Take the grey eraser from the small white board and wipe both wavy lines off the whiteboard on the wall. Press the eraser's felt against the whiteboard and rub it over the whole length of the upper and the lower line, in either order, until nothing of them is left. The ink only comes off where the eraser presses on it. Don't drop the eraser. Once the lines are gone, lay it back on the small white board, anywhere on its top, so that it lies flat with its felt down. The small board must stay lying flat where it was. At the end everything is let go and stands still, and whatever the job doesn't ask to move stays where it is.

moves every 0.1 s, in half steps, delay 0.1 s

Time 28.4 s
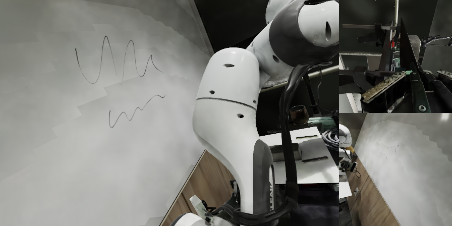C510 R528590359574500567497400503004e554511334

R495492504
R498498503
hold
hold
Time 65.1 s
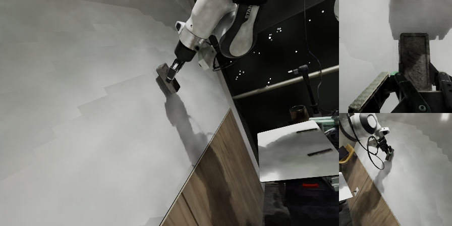C510 R500497428434546559446526420044e612431322

R503396373
R499386371502502504490
R501382372501504506490
R503384376501504506490
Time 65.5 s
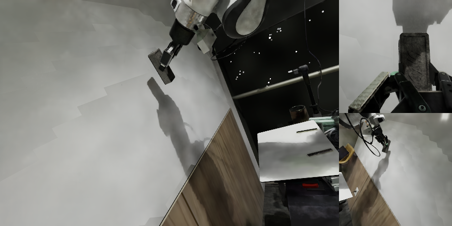C510 R499483409431544557449526418044e629431314

R503386381501504506490
R501388384498504506490
R499390383498504506490
R500422419497504505490
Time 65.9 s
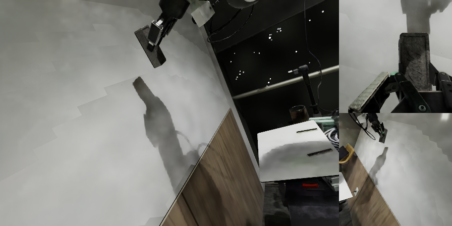C510 R498465389429540558448526418044e644435307

R503454454496504502490
R504484486494504498490
R503498499492504497490
R500502500492504497490
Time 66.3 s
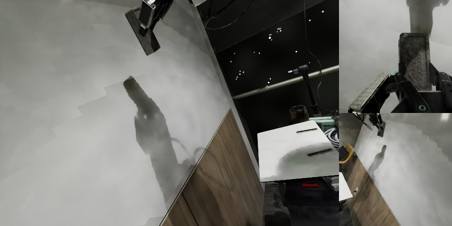C510 R498459383428538559447526419044e649437304

R499500497492502497490
R496500495
R496498495
R495500497
